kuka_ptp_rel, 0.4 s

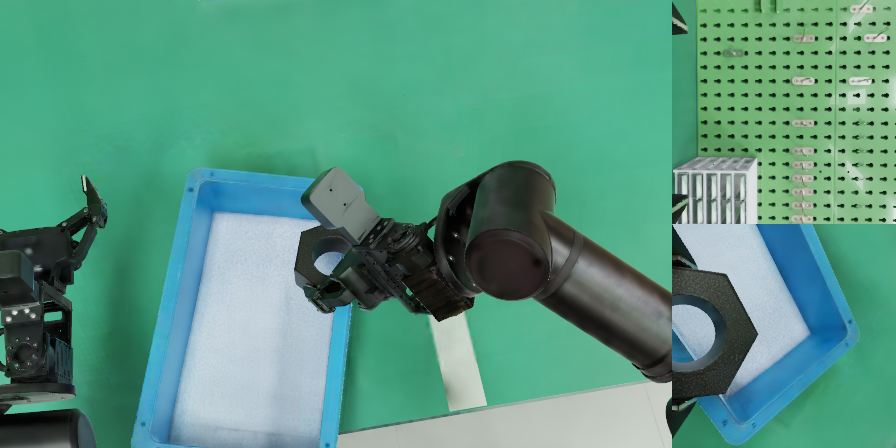R joints -49 -25 51 -99 -85 72 -36, 487 3 161, 41 38 -83, 68 -73 0, 86. L joints -2 21 0 -101 22 8 3, 605 324 263, 100 -2 9, -2 -100 0, 105. Camera 136 54 1089, 40 -6 -92, -15 -99 0

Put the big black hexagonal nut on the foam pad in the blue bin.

R: PTP_REL {A1 -3.18, A2 4.80, A3 6.22, A4 3.90, A5 2.20, A6 -3.10, A7 2.80}
R: GRIP(45.3)
L: PTP_REL {A1 0.02, A2 0.26, A3 -0.22, A4 0.06, A5 0.22, A6 -0.16, A7 0.22}
